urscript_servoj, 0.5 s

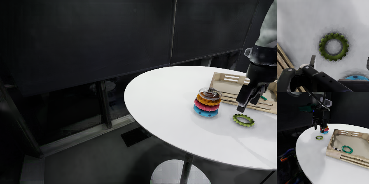R joints 8 -5 -5 -149 -2 144 6, 436 24 65, 0 0 -100, 0 100 0, 89. Camera 284 561 360, 77 -43 -47, -51 -86 -4
servoj([0.1425, -0.0866, -0.0878, -2.6062, -0.0330, 2.5066, 0.0961])
rq_move(0)

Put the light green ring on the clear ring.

servoj([0.1359, -0.0694, -0.0956, -2.6182, -0.0355, 2.5350, 0.0789])
